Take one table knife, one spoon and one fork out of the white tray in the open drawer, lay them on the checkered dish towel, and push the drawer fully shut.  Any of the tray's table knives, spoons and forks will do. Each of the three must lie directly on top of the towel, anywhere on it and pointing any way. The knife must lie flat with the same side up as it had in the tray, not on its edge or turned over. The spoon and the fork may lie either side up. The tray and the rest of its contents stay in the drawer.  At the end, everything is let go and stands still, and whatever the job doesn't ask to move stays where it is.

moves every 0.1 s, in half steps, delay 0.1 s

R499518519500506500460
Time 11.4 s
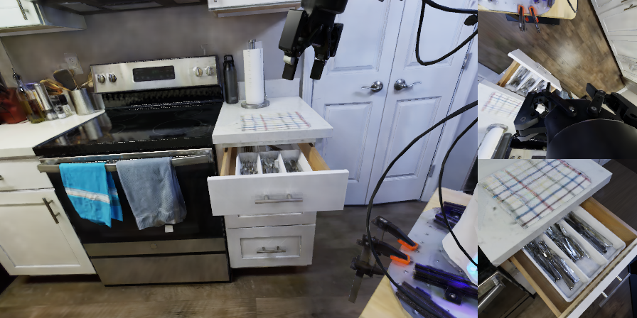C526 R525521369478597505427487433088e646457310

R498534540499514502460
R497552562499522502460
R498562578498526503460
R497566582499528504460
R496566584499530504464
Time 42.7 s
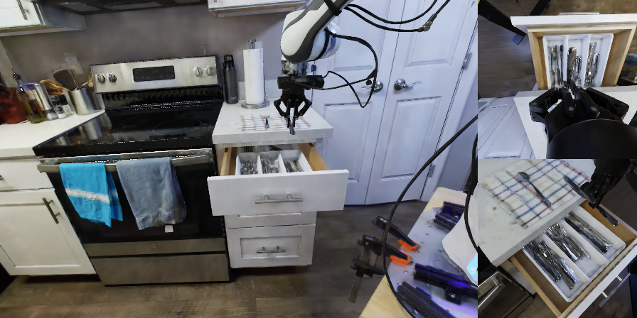C526 R539571456497600503400497509014e601453365

R500508599496494492490
R499510603496494492490
R499508613498492493490
R500510594498494493490
R501512597496494492490
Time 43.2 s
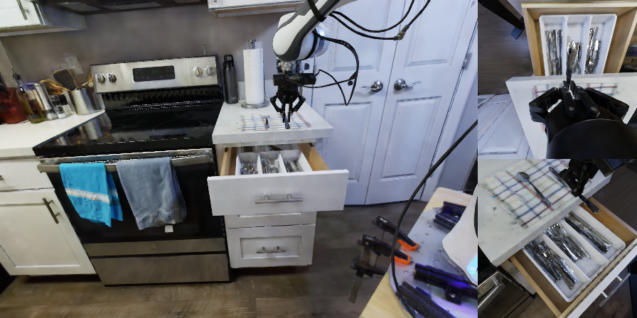C526 R538571470497600503400497508014e598458374

R500512602496494492490
R499510610496494492490
R500510594498494493490
R502516588498494493490
R504522580496494492490
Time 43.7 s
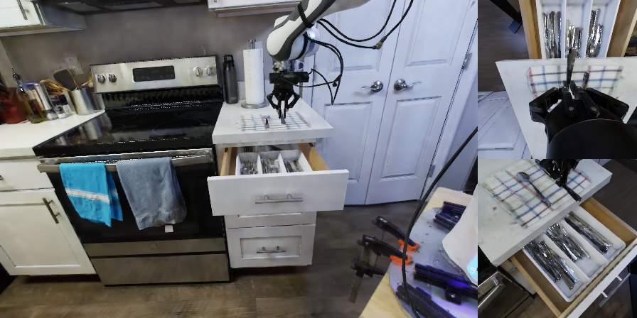C526 R536571486497600503400497507014e594466385

R504522572496494492490
R506520566498494493490
R507524555498494493490
R511526543498496493490
R512528534498496493490
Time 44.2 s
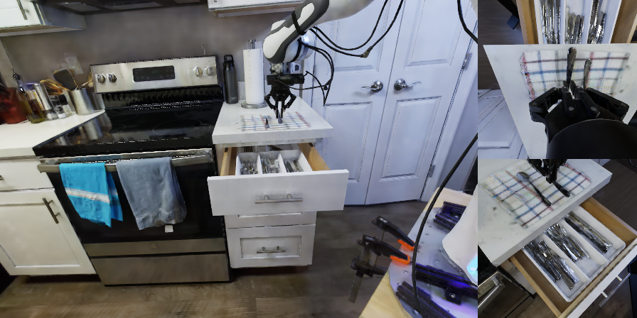C526 R535574495498600503400497506014e591472391

R514524528498496493490
R514522525498496493490
R514522525498496493490
R515520523498496493490
R515520523498496493490
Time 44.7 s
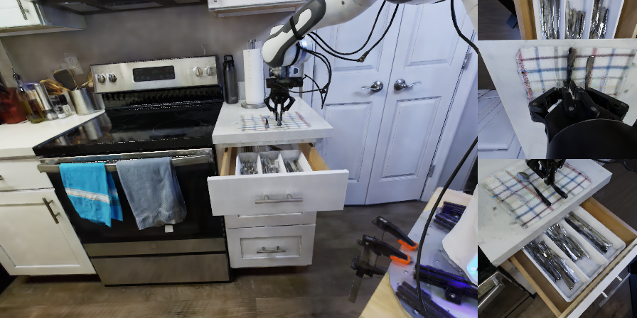C526 R535577496498600503400498507014e590475393

R516518522498496493490
R515514521498496493490
R516510519499494494490
R516508519499494494490
R515508516499496494490
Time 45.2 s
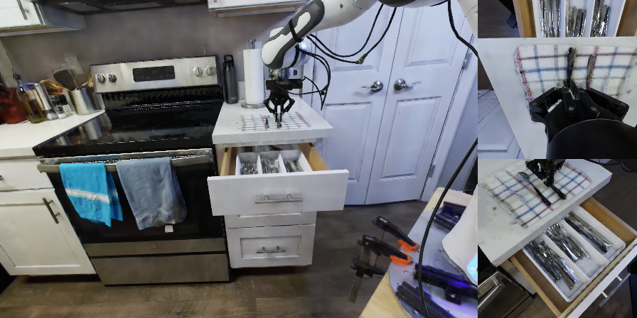C526 R535578497498600503400498507014e590476394

R515508516499496494490
R512508514498496496490
R507506510
R502504504
R497502500
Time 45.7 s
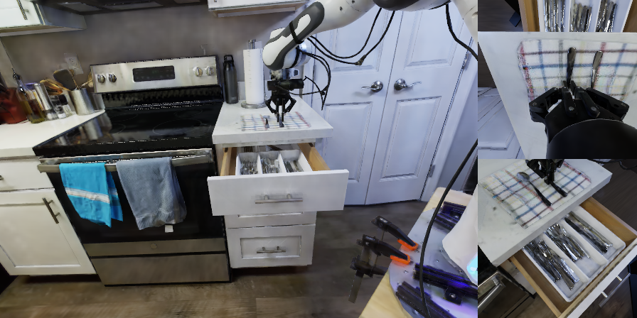C526 R537579499500600502400500505014e590477396

hold
hold
hold
hold
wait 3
R500500497500502500519
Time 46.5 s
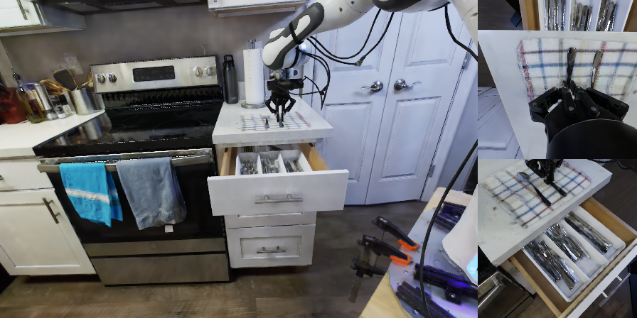C526 R537579499501600502400501504014e590478396

R500500497500502500519
R500500497500502500518
R501500498500502500509
hold
hold
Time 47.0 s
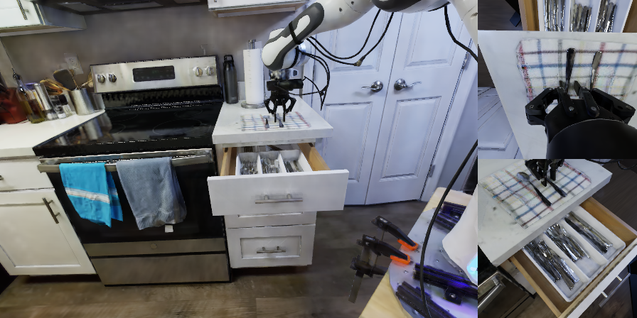C526 R536579499500600502400500504033e590478396

hold
hold
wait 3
R501476496
R500452493
R484446468503500500500
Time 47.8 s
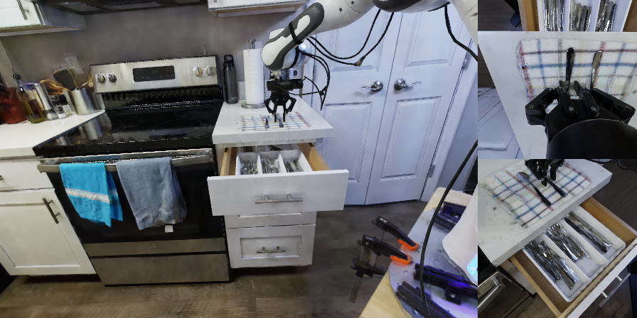C526 R536579499500600502400500505033e590477396

R467444444506500499500
R457456427508500499500
R452472410510500497500
R451486407514500498500
R455494410517502497500
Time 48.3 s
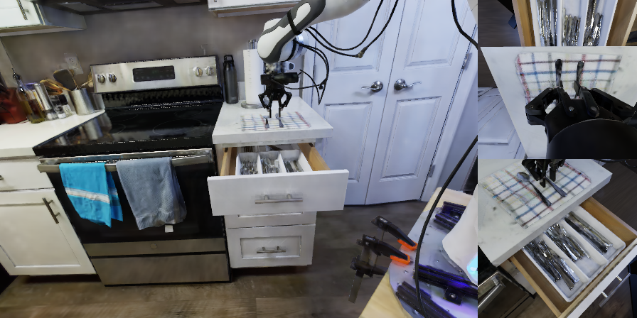C526 R529572491500600505400500506033e589472390

R456496411517502497500
R457496409517502497500
R459494413516500499500
R458496415517500500500
R458498415517500500500
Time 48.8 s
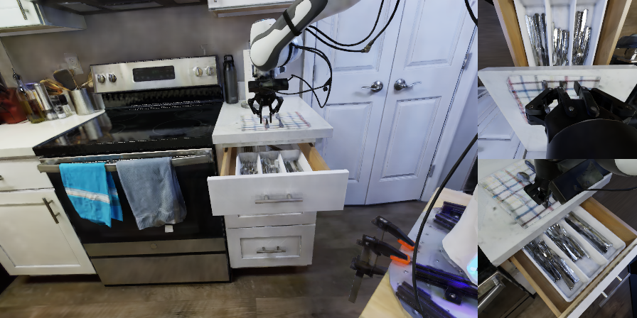C526 R518573476502599513400501507033e587466381

R459500418517500500500
R461516422516500499500
R462530427513500499500
R464540437512500501500
R471556452510500500500
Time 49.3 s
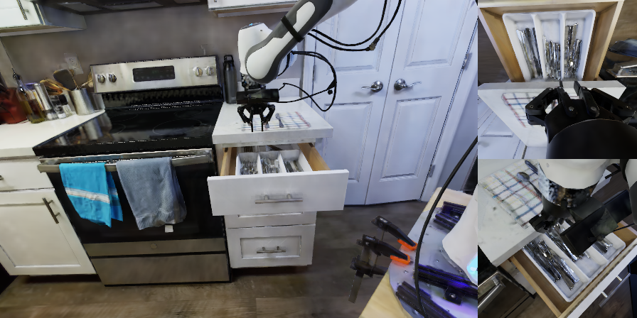C526 R508576462503598520400501509033e585463374

R476570465509500501500
R476580475507498500500
R477586483506498502500
R477582491
R479572495
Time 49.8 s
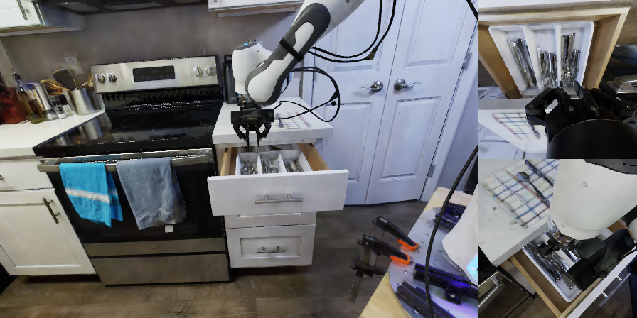C526 R504588455503597522400501509033e581465374

R482558497
R483544500
R483534500
R483526503
R483522503
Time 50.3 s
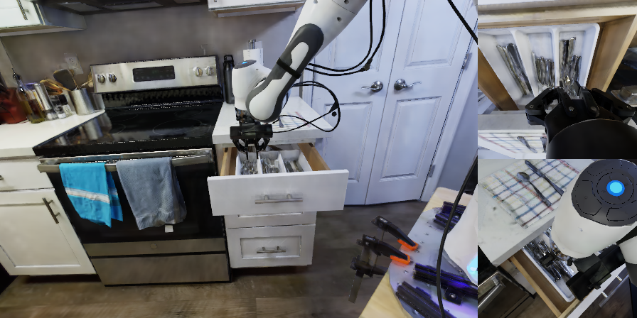C526 R503600452503597522400501510033e576470377

R482520504
R484520505
R484520505
R482518507
R484514508
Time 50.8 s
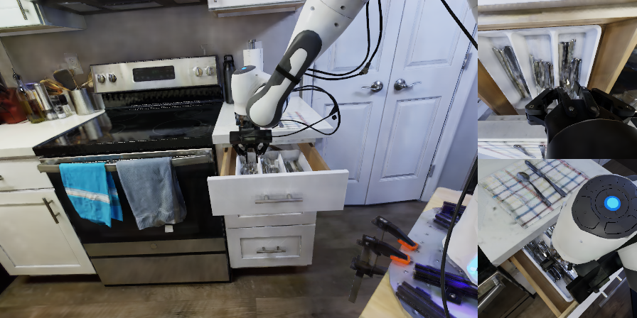C526 R502603451503597522400501510033e575472377

R483508510
R485504511
R485502511
R486500509
R486502509
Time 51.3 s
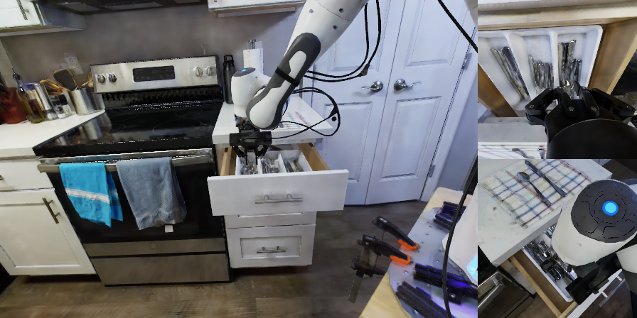C526 R502605451503597522400501510033e574472378

R487502508
R491502506
R495502504
hold
hold
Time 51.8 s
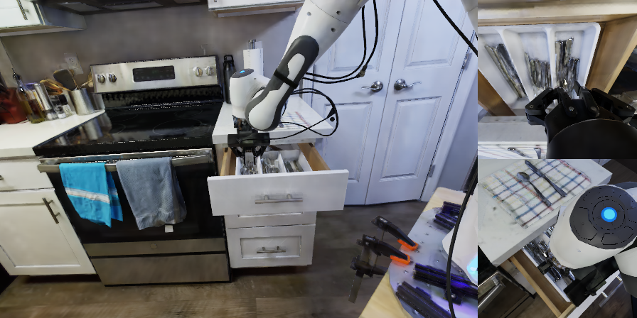C526 R500605452502597524400500508033e573473378

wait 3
R501510523
R500518547
R500520547
R501532550
R500536544
R499538542
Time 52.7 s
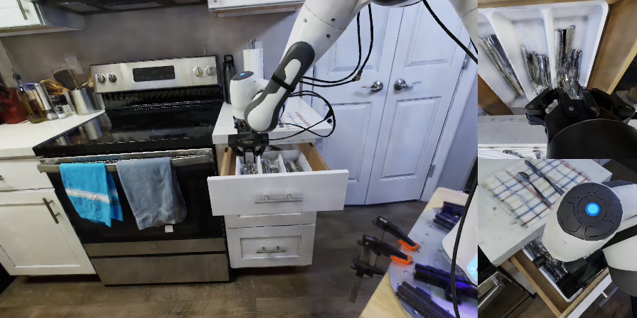C526 R500607458503597526401500510033e572476380

R497534538
R497532528
R499528519
R498524513
R499520509
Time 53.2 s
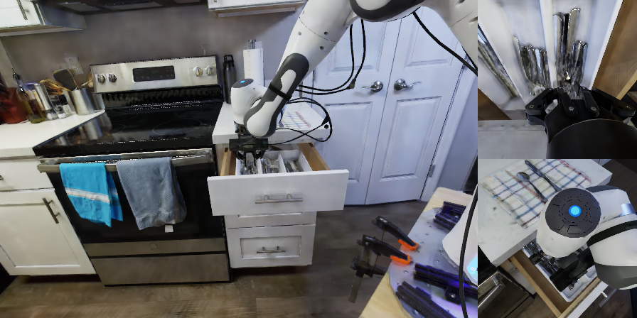C526 R501613464503597526401501510033e570482384

R500516507
R501516508
R501516508
R501514508
R501510506
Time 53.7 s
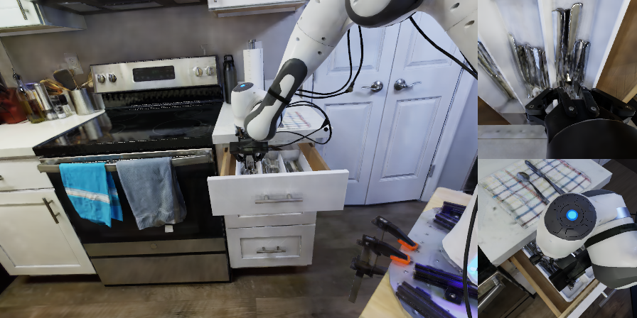C526 R501616465503597526401501510033e569484385

R501506506
R501504506
R501502506
R502502504
hold
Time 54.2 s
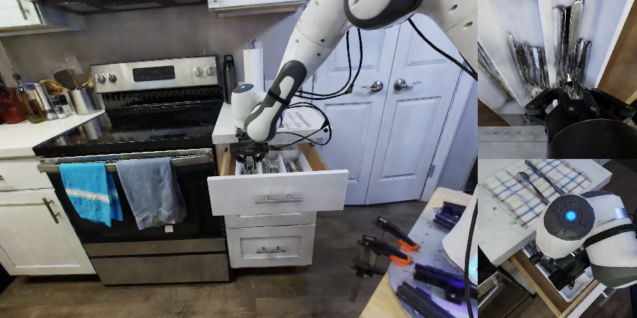C526 R501617465503597526400501509033e569485386

hold
R496502495
R493502492
R495500494
R498500496
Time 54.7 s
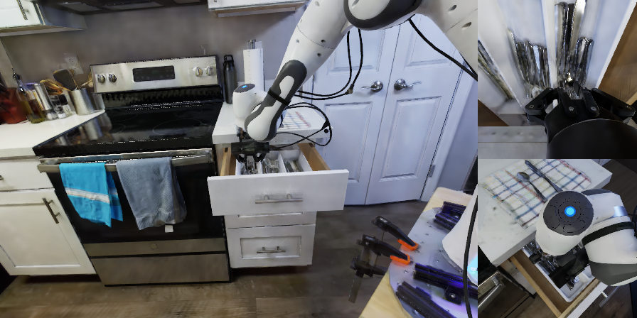C526 R501617466502597525400500508033e569485386

hold
hold
hold
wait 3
R500500500500500500468
R500500500500500500468
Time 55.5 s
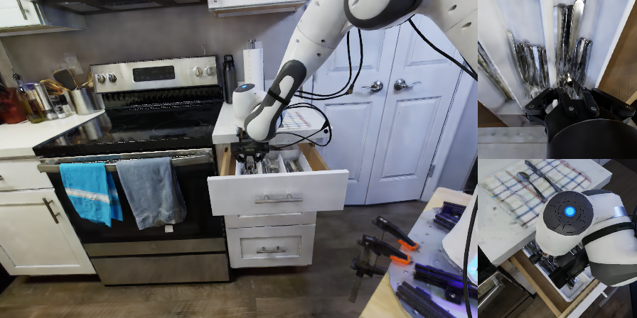C526 R501617465502597524400500508031e569485386

R500500500500500500471
R500500500500500500478
R500500500500500500479
R500500500500500500479
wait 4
R499480494
R501458488
R500436483
R504416478
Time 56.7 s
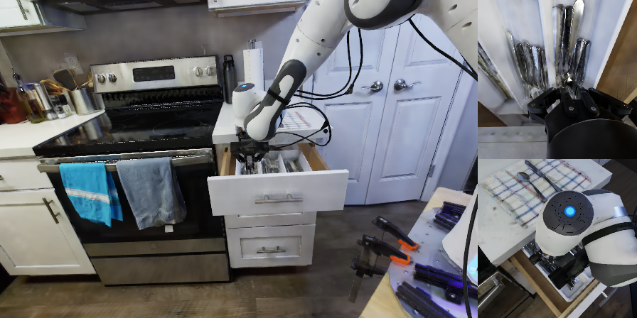C526 R500616465501597525400499508022e569484386

R511428478
R518448476
R522470477496500495490
R524486478496500495490
R523490479496502495490
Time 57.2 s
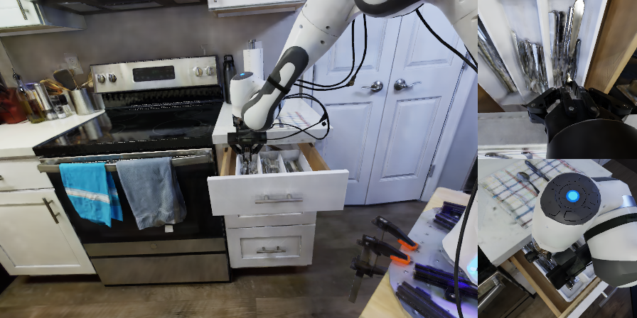C526 R498608465500597525400498508022e571480384

R521488481
R516486485
R511486488
R506490492
R502496497
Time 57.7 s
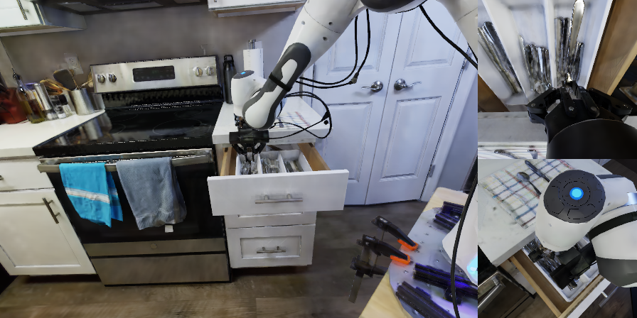C526 R501607463502597524400500508022e572478383

hold
R497504500
R496504502
R496504502
R496504505
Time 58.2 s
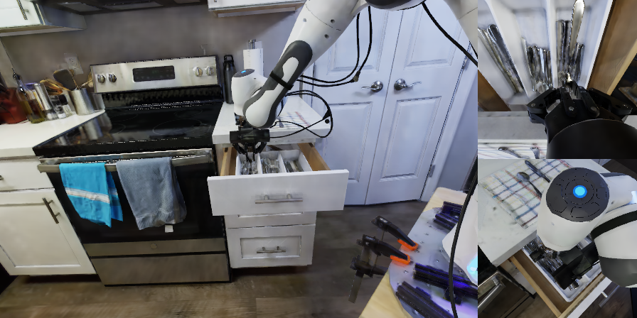C526 R501606462502597524400501508022e573477382

R496504505
R498504506
R498502506
R498502506
R500480497492500501490
R499458487480500503490
R517424463474498501490
R533396445473496503490
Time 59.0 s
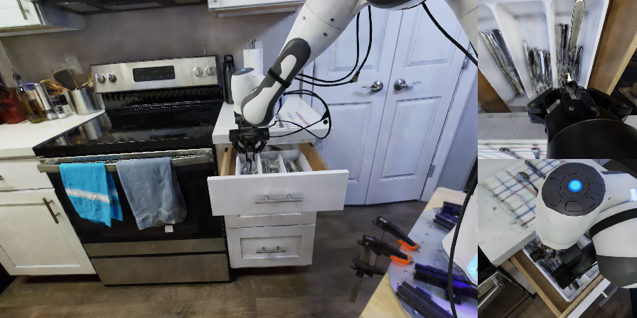C526 R501606461503598520400501510022e573477382

R551370443486496502490
R566358444497494500490
R580358455507494500490
R589360466513494499490
R592396500513494499490
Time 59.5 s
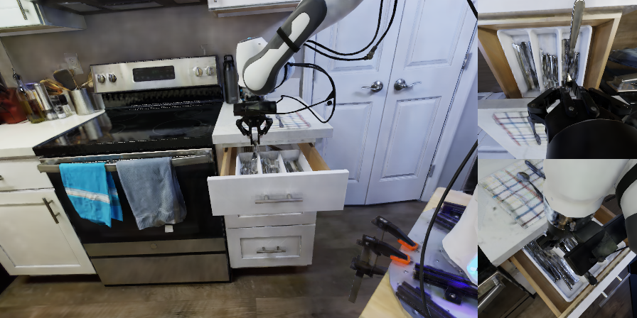C526 R507583455501599513400500509022e584464375

R592428533511494498490
R587458557508494496490
R578482572506494495490
R570494581505494496490
R559498585504494498490
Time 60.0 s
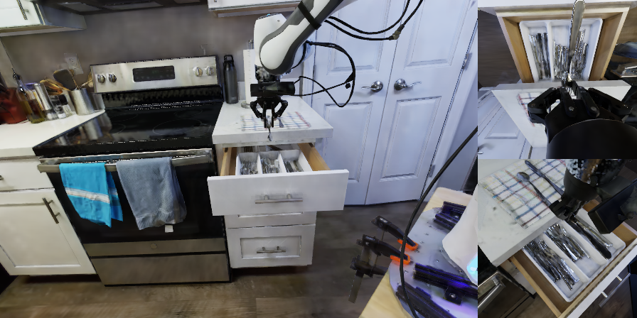C526 R521571461501598517400500509022e593457369

R552498592504494498490
R544500599503494500490
R539502603503494500490
R538504604
R538504604
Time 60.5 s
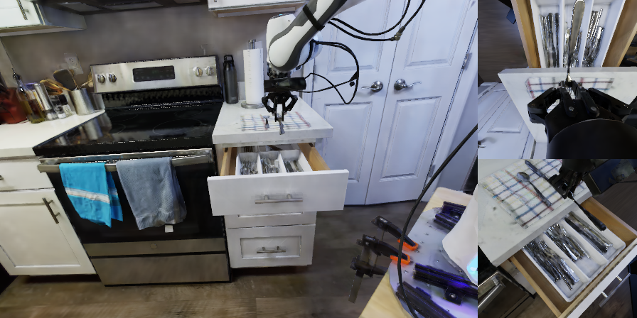C526 R532570474502598519400501507022e594459373

R538504604
R539502603
R539502603499494502490
R540502604
R540504604
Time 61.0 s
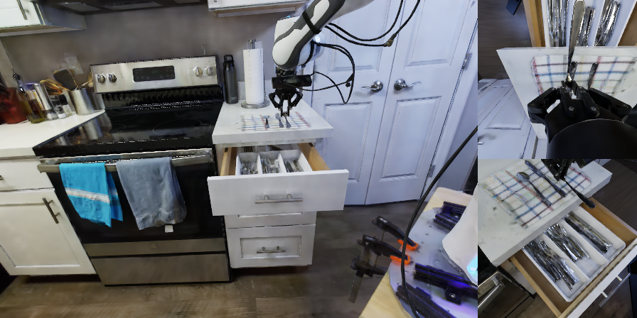C526 R541570492502598519400500506022e594463382

R542504602
R536506596
R526506576
R520512567
R515514558
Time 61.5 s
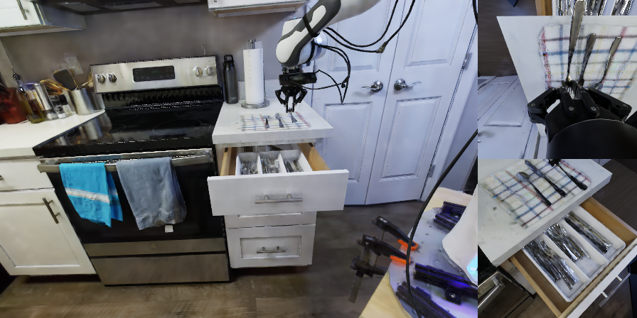C526 R549571506501598519400500506022e595469389

R513516554
R512516548
R510518540
R508518533
R506520526
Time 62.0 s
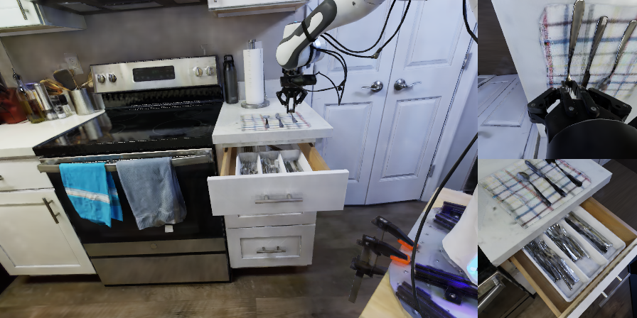C526 R551573512501598519400500505022e594473394

R505514524
R503514522
R505512524
R505512524
R505512524
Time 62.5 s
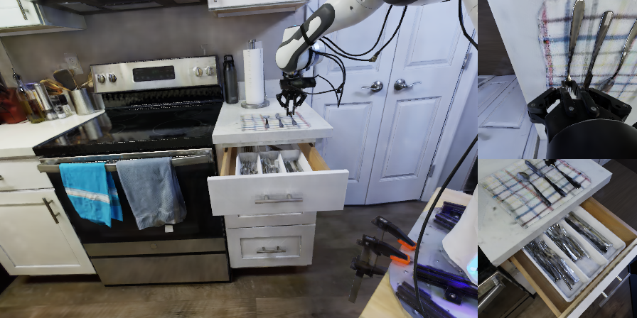C526 R551576512502598518400501505022e594475395

R505510524
R503506522
R505504521
R505502521
R505502521
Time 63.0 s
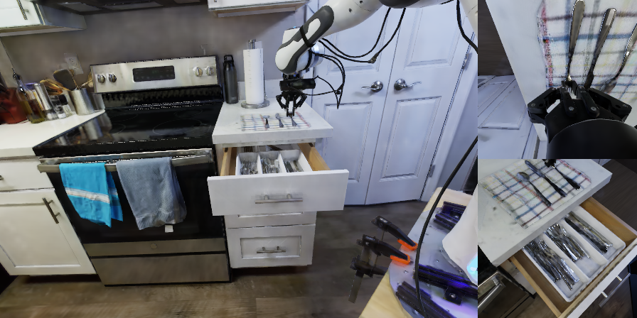C526 R551577513502598518400501505022e593476396

R504502518
R501502513
R497502508
R493502502
R493500500
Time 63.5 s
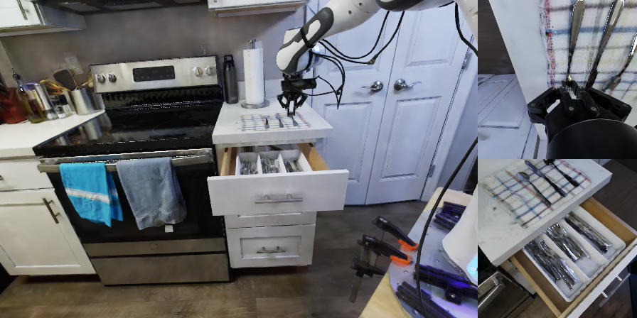C526 R552577516501598519400501504022e594477397

R496500499
hold
hold
hold
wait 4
R500500497501500498521
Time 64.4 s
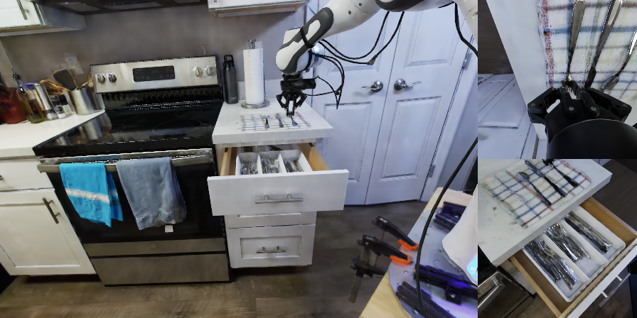C526 R551577516501598519400500504022e594477398

R500500497501500498521
R502500497501500498521
R502502497500500497512
R502502497
R502502497
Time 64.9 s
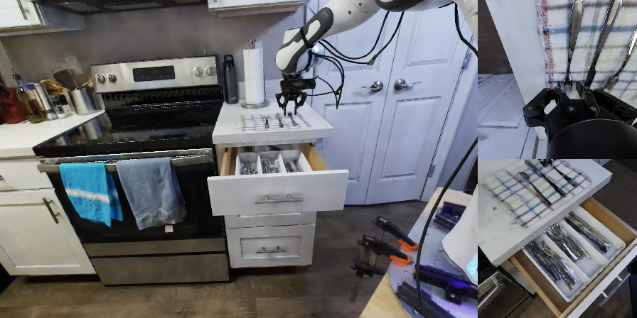C526 R551577516500598519400500504043e594477398

R502500497
R502500497
R502500497
R502500497
R502500497
R504500498
R505476494
R504450488
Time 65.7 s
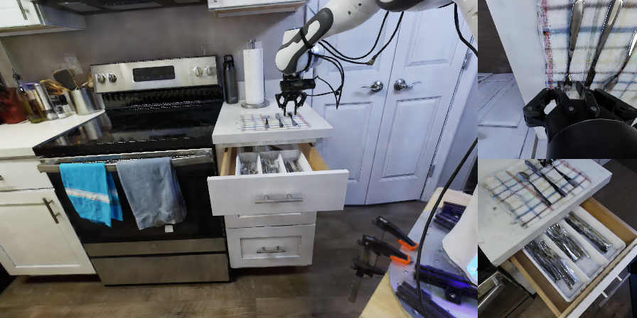C526 R551578516501598519400500503043e594477397

R497446460
R490444433497500500500
R486454411
R486470393494500501500
R488480385493500500500
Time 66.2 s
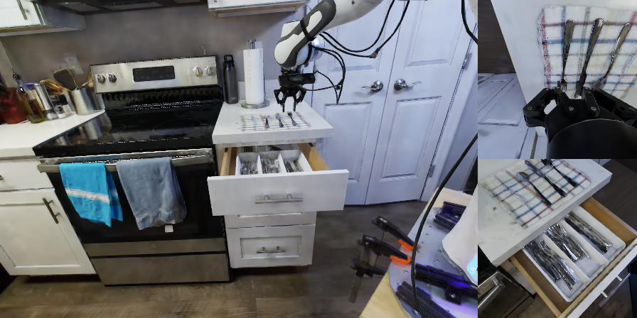C526 R548572509501598519400500503043e594472393

R489488383
R489490383494500501500
R488490385
R485488388
R486488391499500504500
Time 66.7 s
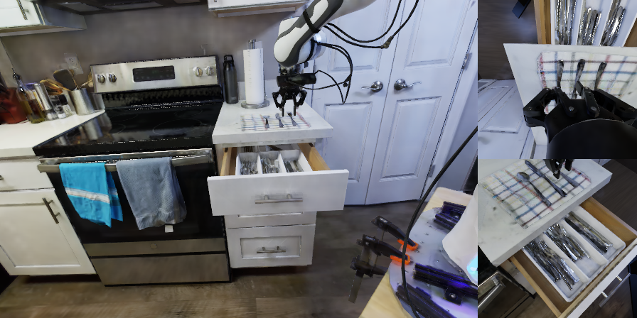C526 R544571490502599513400502503043e595464383

R486488391
R486488391499500504500
R485492392
R482494393500500503500
R482494395
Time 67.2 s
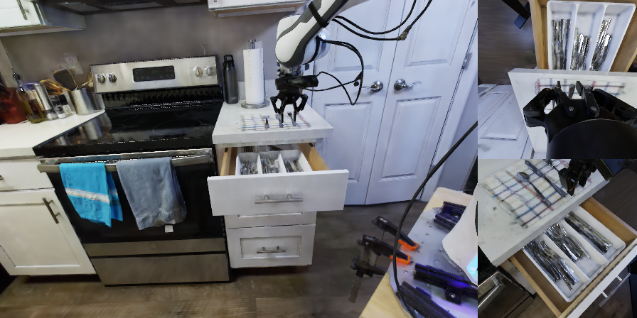C526 R540572472502599510400502502043e597458373

R481498397500502503500
R481500397
R482502400502502504500
R480504401502500504460
R479506403502500504460
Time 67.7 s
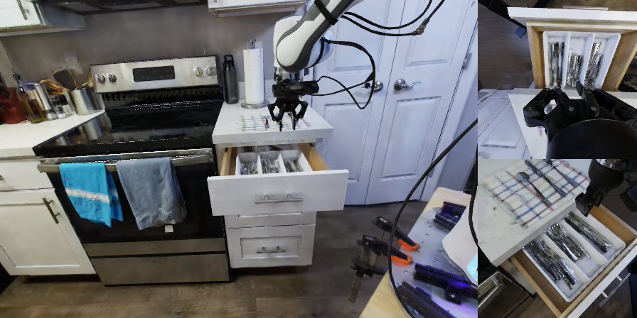C526 R535574453503600508400502502041e599454365

R478506405502500504461
R478506405502502504471
R480508406504502505481
R478508407504502505492
R478508407504502505500
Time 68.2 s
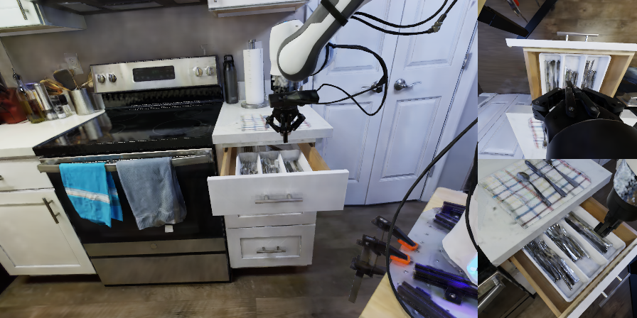C526 R531578435503600506400503502000e600452359

R478506407
R477506409501500506500
R477508409
R476510411501502506500
R475514409501504506500
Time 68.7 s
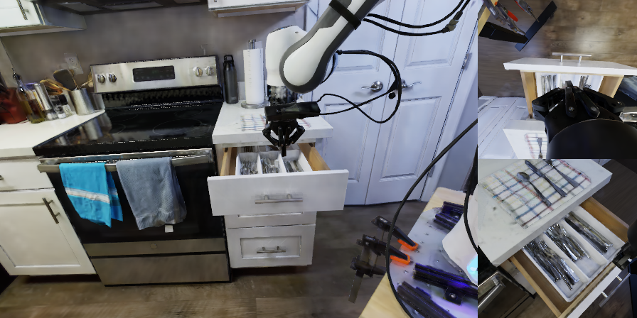C526 R526583417503600506400503501001e601450354

R475526415501504506500
R476538421501502506500
R479546427501502506500
R483564445501502506500
R484578464501502506500
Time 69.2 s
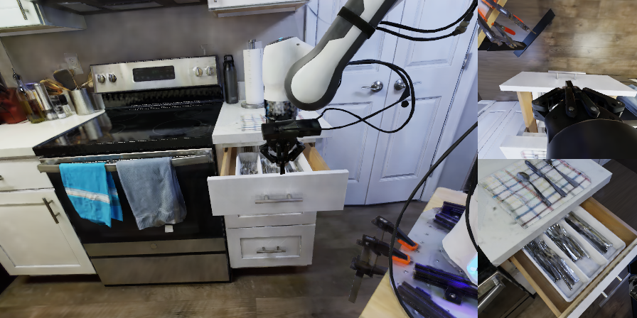C526 R522590401503600505400503501001e599451352

R486590475
R485596487
R485592494
R486580499
R486566505
